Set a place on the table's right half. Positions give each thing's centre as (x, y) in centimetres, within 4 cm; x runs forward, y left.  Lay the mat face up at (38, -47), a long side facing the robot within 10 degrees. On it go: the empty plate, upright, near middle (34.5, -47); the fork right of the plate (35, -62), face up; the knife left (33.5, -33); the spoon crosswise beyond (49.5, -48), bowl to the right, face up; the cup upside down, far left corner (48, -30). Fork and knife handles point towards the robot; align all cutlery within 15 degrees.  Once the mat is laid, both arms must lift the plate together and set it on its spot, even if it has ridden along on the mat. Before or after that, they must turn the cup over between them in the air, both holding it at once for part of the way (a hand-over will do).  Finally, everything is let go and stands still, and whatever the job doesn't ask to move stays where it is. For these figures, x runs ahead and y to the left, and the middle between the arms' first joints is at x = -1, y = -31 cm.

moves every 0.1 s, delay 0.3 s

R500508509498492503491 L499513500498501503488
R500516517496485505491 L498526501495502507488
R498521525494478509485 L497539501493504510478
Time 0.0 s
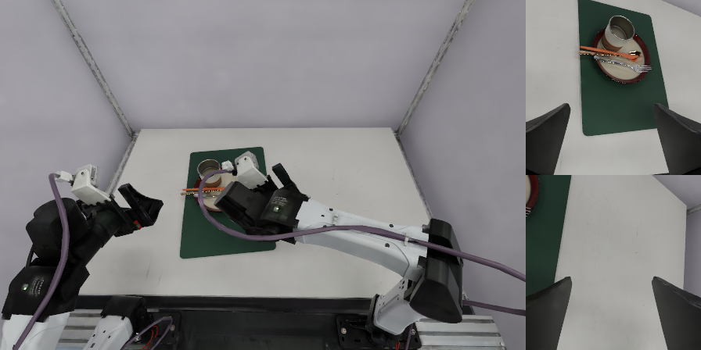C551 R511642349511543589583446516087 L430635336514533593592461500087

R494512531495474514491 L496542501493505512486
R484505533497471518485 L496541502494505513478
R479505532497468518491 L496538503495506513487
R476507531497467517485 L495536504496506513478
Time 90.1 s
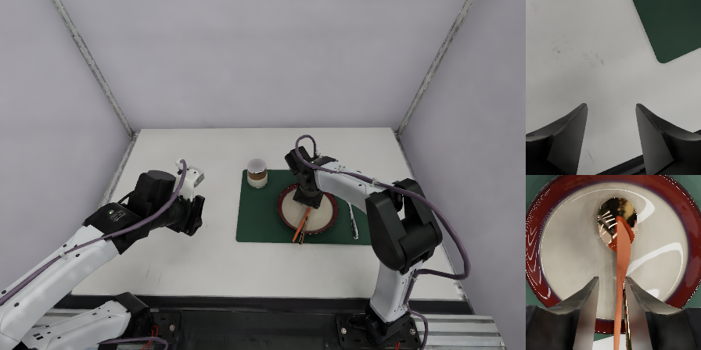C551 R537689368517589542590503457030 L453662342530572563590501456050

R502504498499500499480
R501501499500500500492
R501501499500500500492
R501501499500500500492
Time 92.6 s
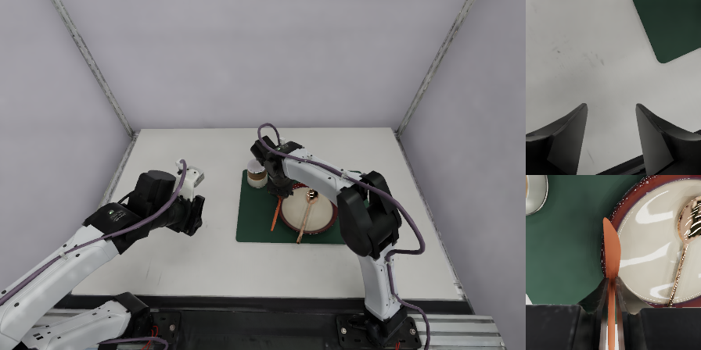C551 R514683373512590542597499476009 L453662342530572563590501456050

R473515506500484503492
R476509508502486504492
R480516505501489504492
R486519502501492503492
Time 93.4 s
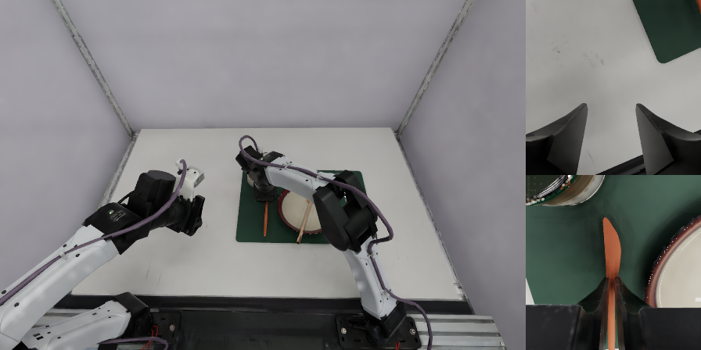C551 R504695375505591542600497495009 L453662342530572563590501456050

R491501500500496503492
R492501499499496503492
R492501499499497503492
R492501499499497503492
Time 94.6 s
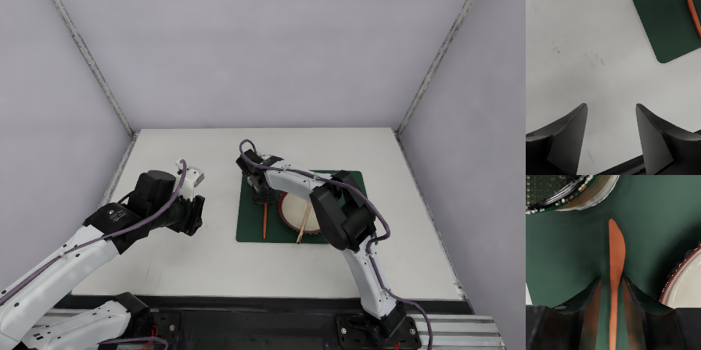C551 R502698376501590543600500498026 L453662342530572563590501456050

R503474497499501499500
R509457497499504499500
R514440498500507499500
R525429502502511501500
R536424503504513501500
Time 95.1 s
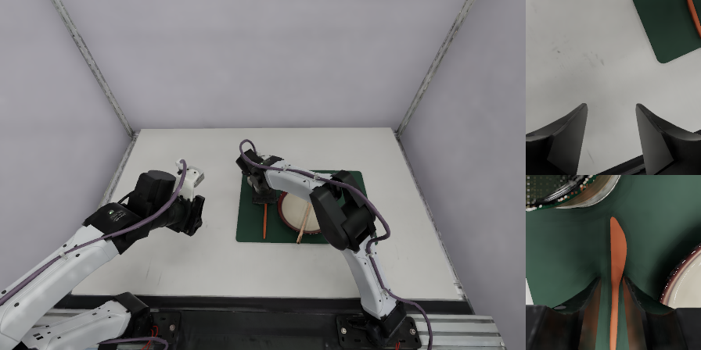C551 R502697375501591541600499498026 L453662342530572563590501456050

R533435502505512501500
R541443504505512501500
R544453504506512501500
R547461502505512500500
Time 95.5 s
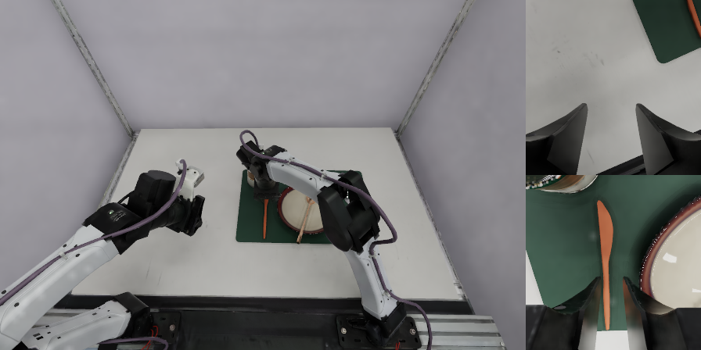C551 R505687372504593538600498494026 L453662342530572563590501456050

R554465500504513500500
R554466500504512499500
R551469499504511499500
R539473498504508499500
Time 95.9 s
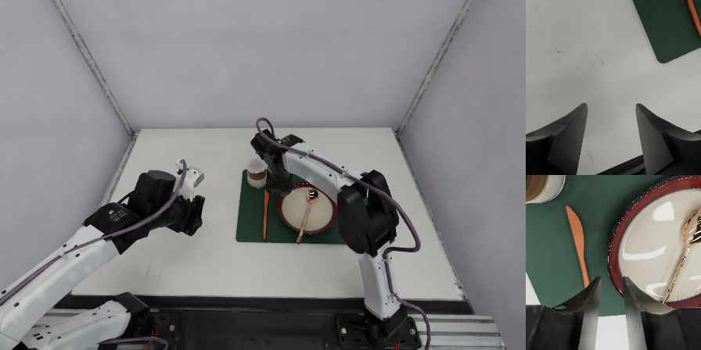C551 R515679373507592538599499485026 L453662342530572563590501456050

R534474498504507499500
R529476498504506499500
R529477498504506499500
R529477498504506499500
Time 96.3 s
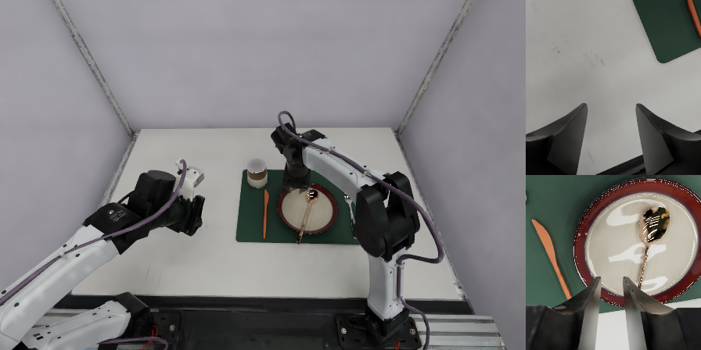C551 R527675373510592538597499476026 L453662342530572563590501456050

R527476499504505499500
R523476499504504499500
R521477499504503499500
R521479497503503499500
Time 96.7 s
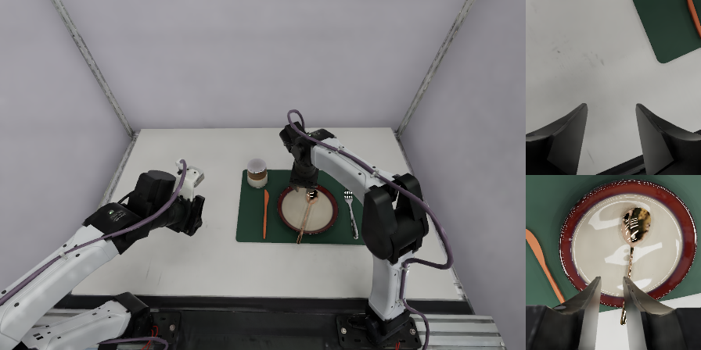C551 R533674373512592537596499472026 L453662342530572563590501456050

R521479497503503499500
R519479497503503499500
R516480497503503499500
R513481497503502499500
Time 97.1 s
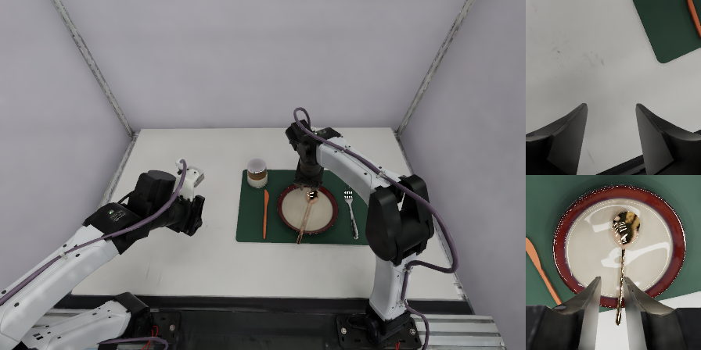C551 R536673373512592538595500470026 L453662342530572563590501456050

R512481497503502499500
R512481497503502499500
R512481497503502499500
R510483498503501499500
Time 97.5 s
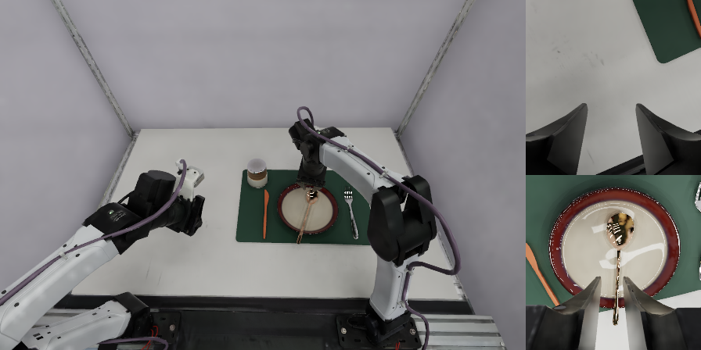C551 R538673373513592537595500469026 L453662342530572563590501456050

R507488499503501499500
R504496501
R503501502
R502503502
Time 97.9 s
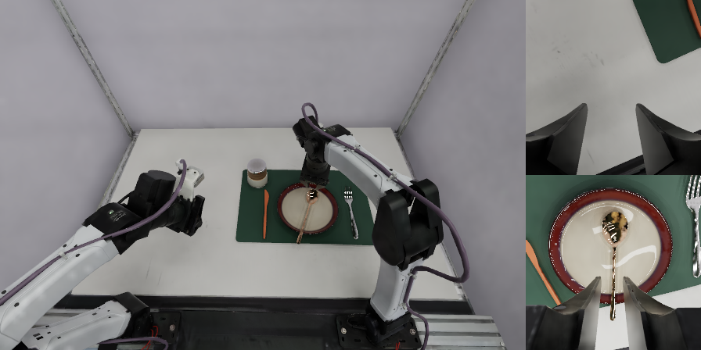C551 R540669372512591539595501468026 L453662342530572563590501456050

R501503501
R501503501
R500503501
R500503501
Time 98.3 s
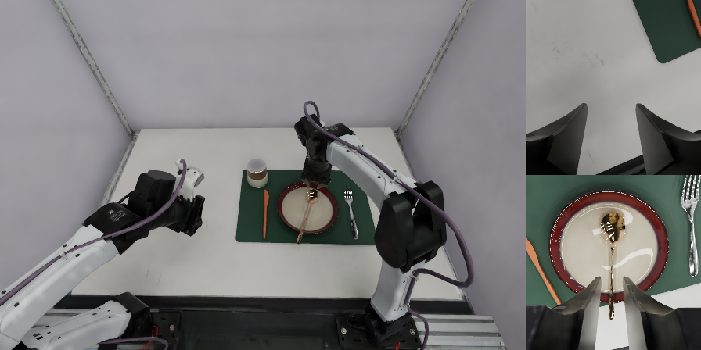C551 R540667372513591540595501468026 L453662342530572563590501456050

R499503501
R499503501
R499503501
R499503501
R496517495494500501500
R494531489489501503500
R493531488489501504500
R491537485488501506500
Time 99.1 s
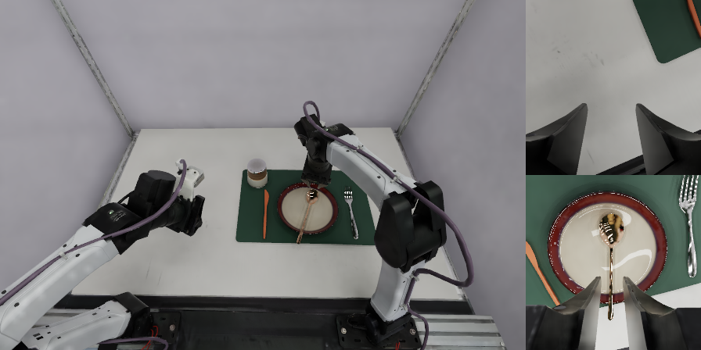C551 R541667372514590540595500467026 L453662342530572563590501456050

R489536487490502507500
R490526491493502507500
R490528495496502507500
R491526499498502506500
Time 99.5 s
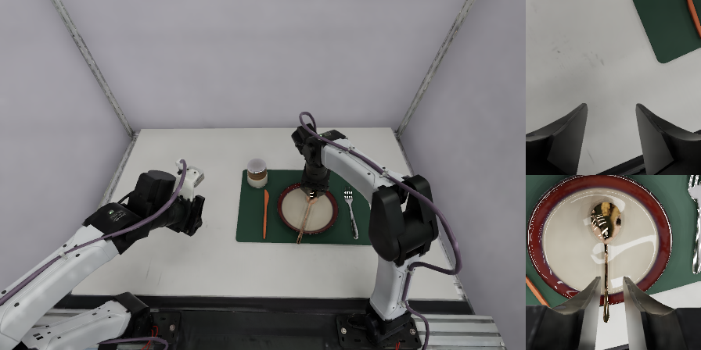C551 R541677369515594530595496468026 L453662342530572563590501456050

R492526501500502506500
R492518503500502505500
R492516504501502505500
R492513504501502505500
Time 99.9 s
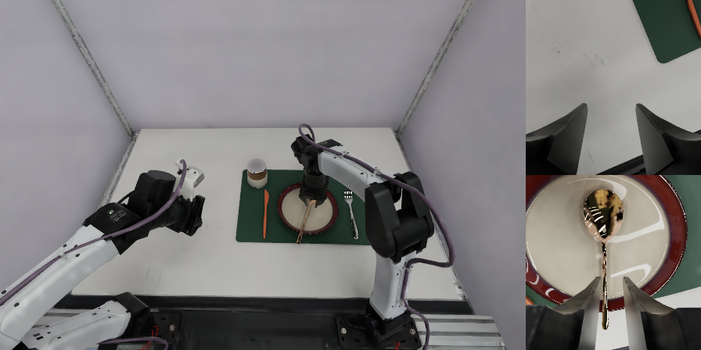C551 R540686366513596524594495468026 L453662342530572563590501456050

R493513503501502505500
R493513501500501505500
R494509502500501504500
R494508502500501504500
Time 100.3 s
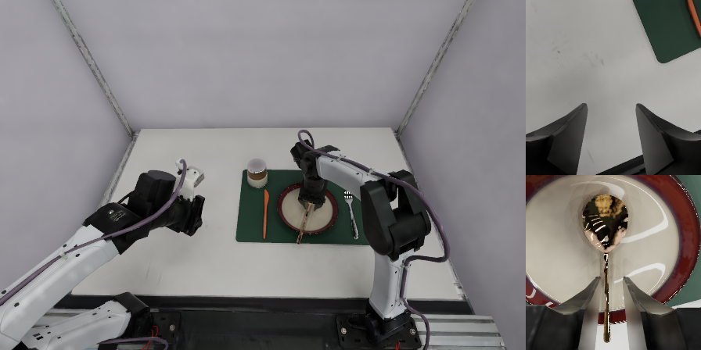C551 R540691366513596524594496467026 L453662342530572563590501456050

R494508502500501504500
R494509501500501504500
R495509500500501504500
R495507500500501504500
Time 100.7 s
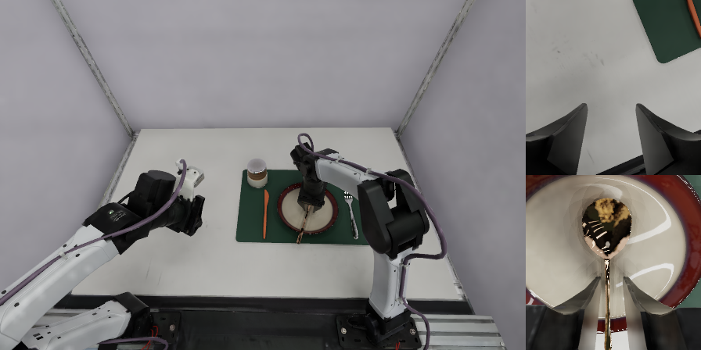C551 R539694367512596525594496467026 L453662342530572563590501456050

R495505500500501504500
R495505500500501504500
R495505500500501504500
R495504500500501504500
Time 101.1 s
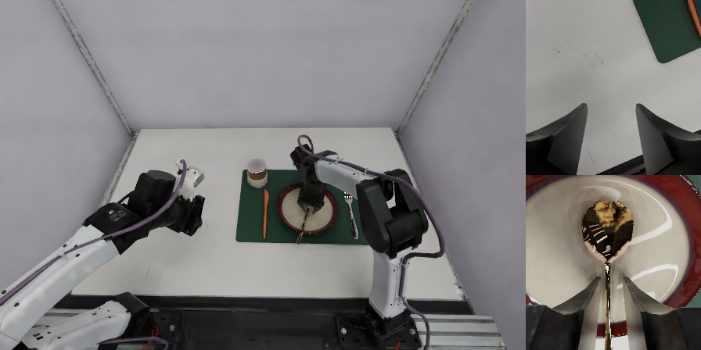C551 R539695367512596525594497467026 L453662342530572563590501456050

R495504500500501503474
R495504500500501503474
R497504499499501502484
R498504497
R498504497
R497504497
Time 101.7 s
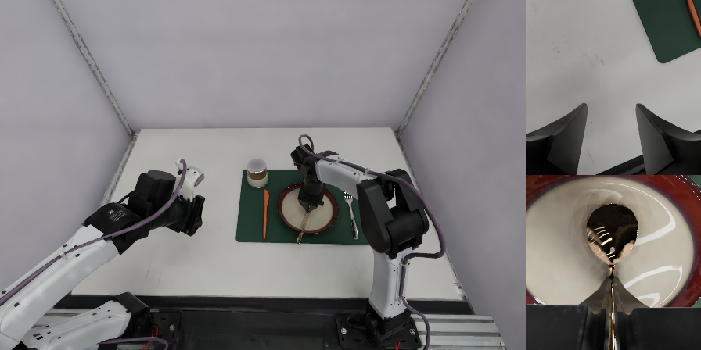C551 R539695367510596526594499467005 L453662342530572563590501456050

R498504497
R498504497
R498504497
R498504497
R498504497
R498504497
R498504497
R498504497
R498504497
R498504497
R498504497
R498504497
R498504497
R498498497
R498492497
R498480497
R498468497
R500459502500508502496
R501451512503516502496
R504453521505523503496
R508458525505527503496
R513472527504528501496
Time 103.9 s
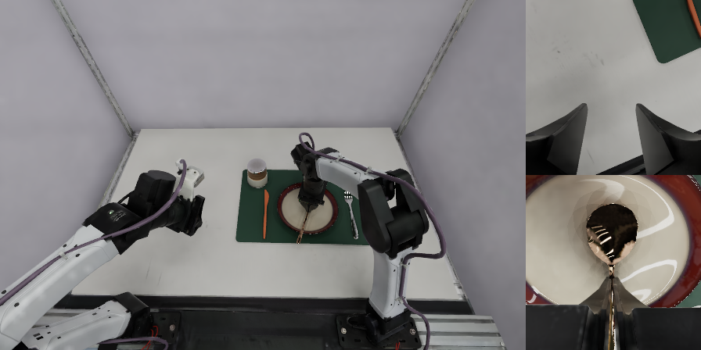C551 R538692366510597523593498464005 L453662342530572563590501456050

R517484528502529500496
R517490530502529499496
R517490532503529500496
R517487535505529500496
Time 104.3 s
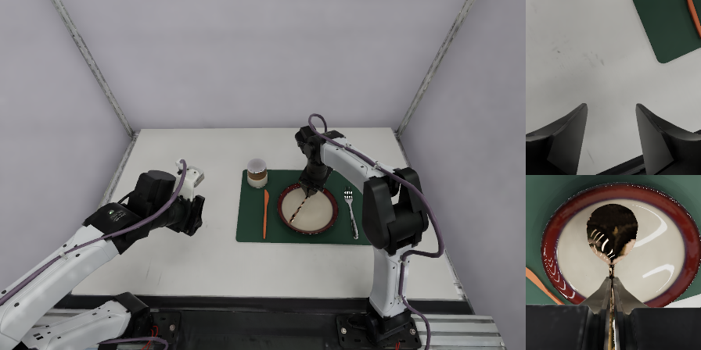C551 R539683375511596525582505443005 L453662342530572563590501456050

R517485535505529500496
R517485534505529499496
R517486533504529499496
R516491527504529499496
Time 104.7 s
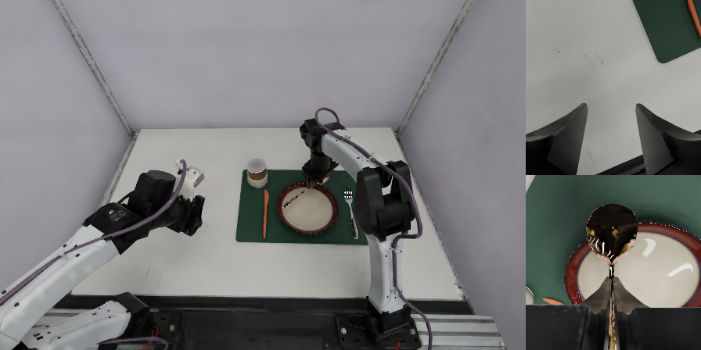C551 R543685385516596522563507423005 L453662342530572563590501456050

R516495522503529499496
R515501515503530499496
R513503514503530499496
R512506513504530499496
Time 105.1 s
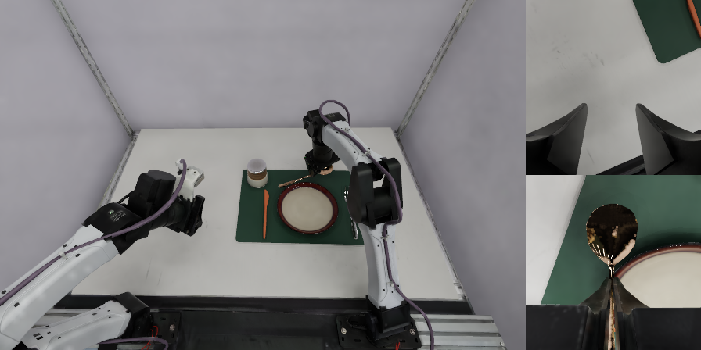C551 R546685396520596521540512409005 L453662342530572563590501456050

R511506514505530499496
R510509510504522498496
R509512507504514498496
R508509505504507497496
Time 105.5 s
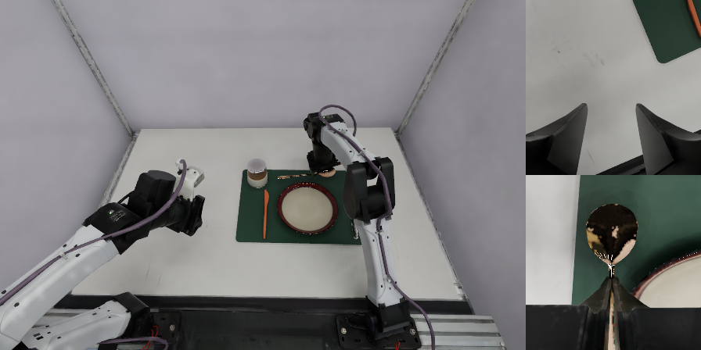C551 R547692400523596516514512402005 L453662342530572563590501456050

R507507504503504497496
R507499504503502497496
R507500504503502497496
R507500504503502497496
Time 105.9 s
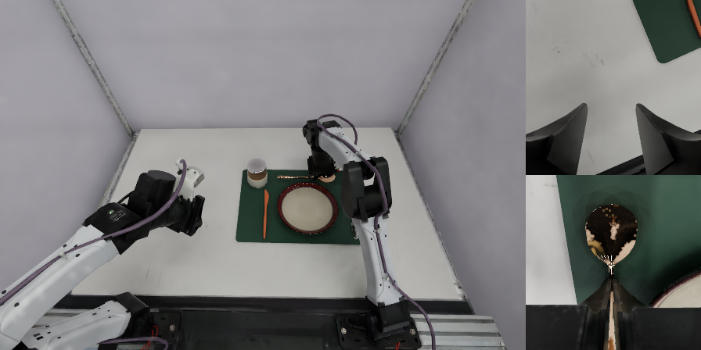C551 R548698401525596513500513401005 L453662342530572563590501456050

R507499504502502497496
R507499504502501497496
R507499504502501497496
R507499504501501497522
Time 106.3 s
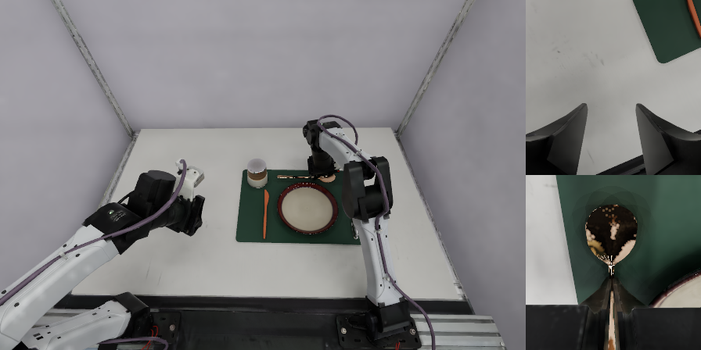C551 R548698401525596514500514401005 L453662342530572563590501456050

R506499503501501497522
R506499503501501497520
R506500496498501497500
R506501494497500496500
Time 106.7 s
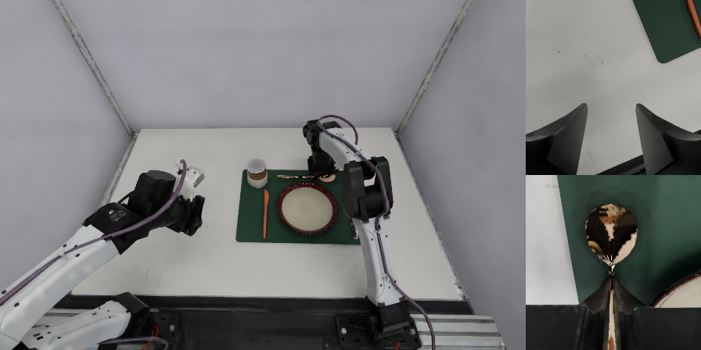C551 R548698402525596516499516401015 L453662342530572563590501456050

R506501494497500497500
R506501494497500497500
R507486493497499496500
R508472492496498496500
R513454489495494494500
R516437487494489493500
R525434478492484492508
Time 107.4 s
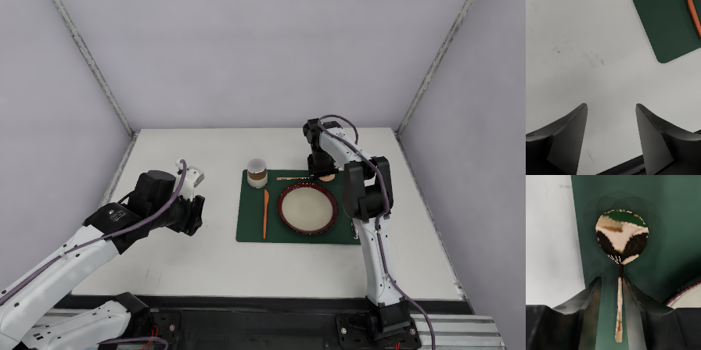C551 R548697403525595517499518402026 L453662342530572563590501456050

R533439467489480491508
R539456456486480491509
R541457454488481492500
R538455459493482493500
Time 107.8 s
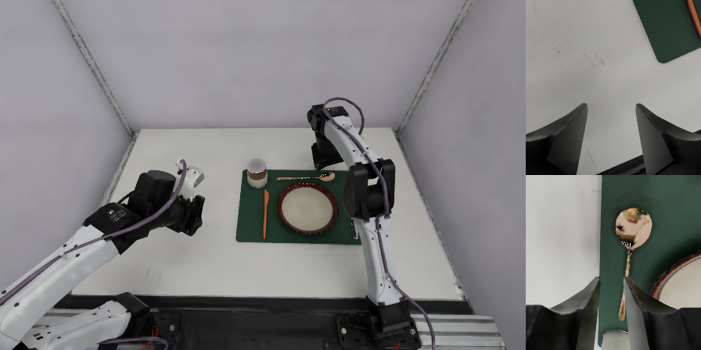C551 R552684404527594519506518402030 L453662342530572563590501456050

R526457470497485495500
R520464476498486496500
R516471482499488496500
R516476481498489496500
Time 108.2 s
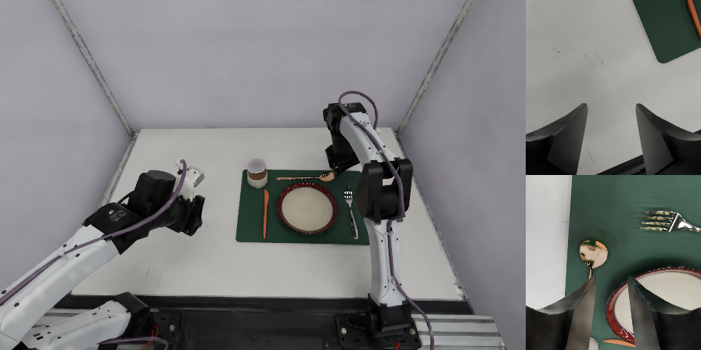C551 R564679394531594510519504402036 L453662342530572563590501456050

R516474483499490497500
R514472487501492497500
R512471488502492497500
R510472489502493498500
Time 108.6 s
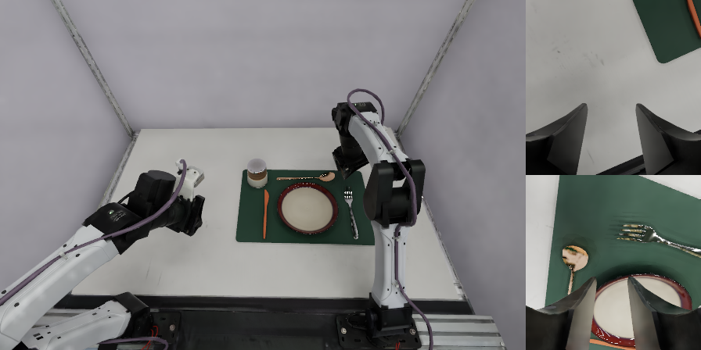C551 R569676389532594509528500404036 L453662342530572563590501456050

R509474489502493498500
R509474490502494498500
R509475490502494498500
R506475491502495498500
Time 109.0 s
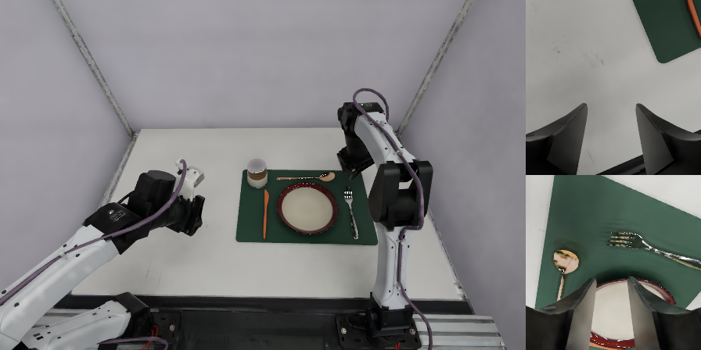C551 R573675387533594509532498405036 L453662342530572563590501456050

R504476493502496498500
R502477494502497498500
R502477494502497498500
R501477494502497499500
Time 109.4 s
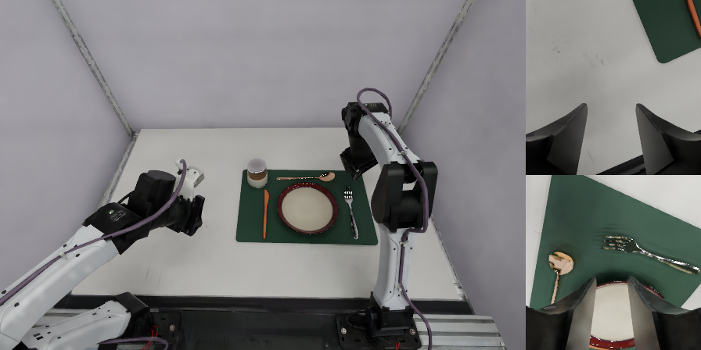C551 R575674385533594510534497406036 L453662342530572563590501456050

R501477494502497499500
R501478494502497499500
R501482496
R501488498
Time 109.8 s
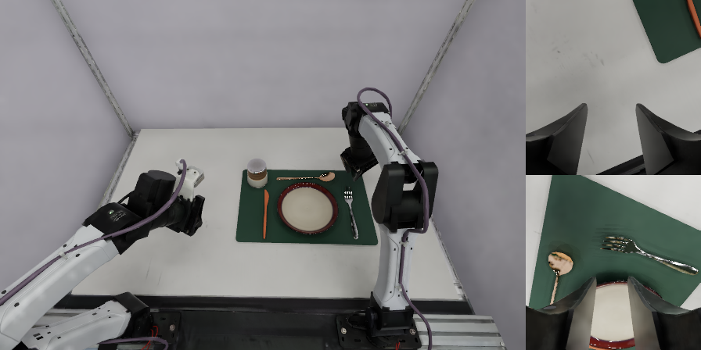C551 R575673385534594510535497406036 L453662342530572563590501456050

R500496501
R499502502
R499503502
R499504502
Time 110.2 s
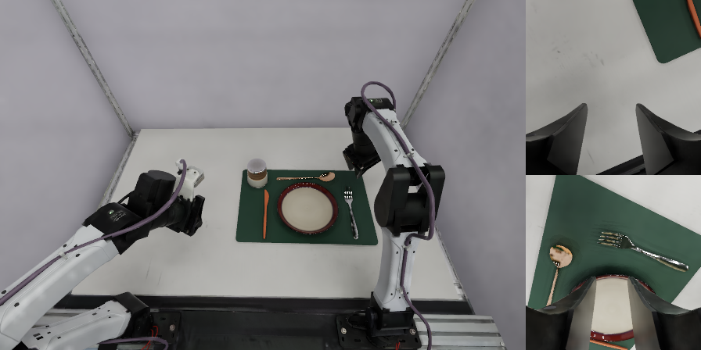C551 R575668384534593513537499407036 L453662342530572563590501456050

R499504502
R499505501
R499504501
R499504501
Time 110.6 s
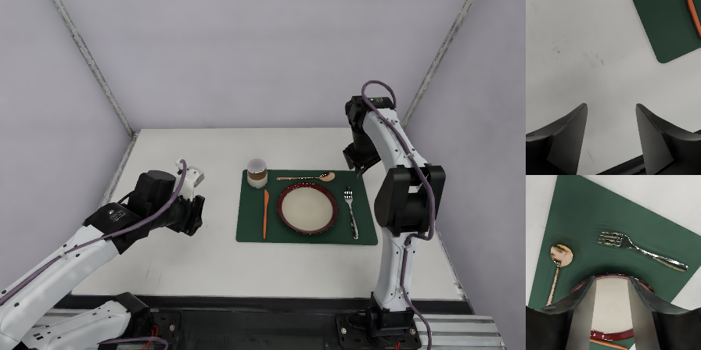C551 R575667384534593513537499407036 L453662342530572563590501456050

R499504501
R499504501
R500504501
R500504501
R500504501
R500503501
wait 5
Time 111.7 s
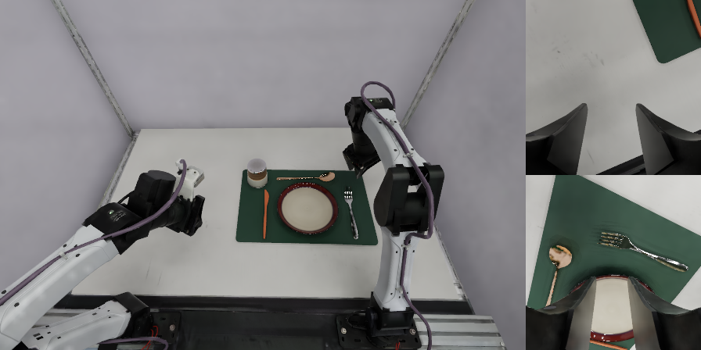C551 R575668384534593512537498407036 L453662342530572563590501456050

hold
